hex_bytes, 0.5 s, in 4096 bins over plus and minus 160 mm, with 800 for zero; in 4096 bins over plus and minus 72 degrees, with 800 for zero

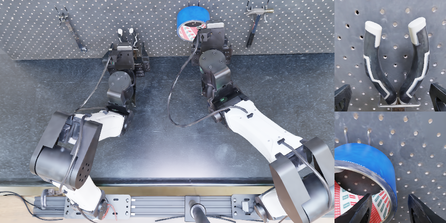R 74 672 407, -1 20 98, 100 -2 1, 41. L -162 753 411, -2 13 99, 100 3 2, 88. Camera 872, -5 96 26, 100 6 0

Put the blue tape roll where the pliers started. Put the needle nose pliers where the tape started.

8008078068008008008D37F47FA80A8057FD8030BD
